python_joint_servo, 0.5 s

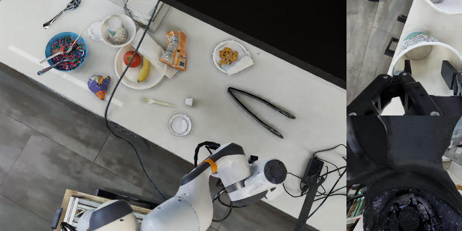R joints -33 2 -19 -128 1 129 32, 320 -416 110, -2 1 -100, 100 8 -2, 47. Camera 230 -147 1392, 19 4 -98, 23 -97 1
arm.servo_j([-0.577, 0.039, -0.338, -2.226, 0.011, 2.256, 0.566])
arm.gripper.move(0.047)

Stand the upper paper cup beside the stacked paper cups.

arm.servo_j([-0.581, 0.060, -0.339, -2.235, 0.036, 2.304, 0.548])
arm.gripper.move(0.046)
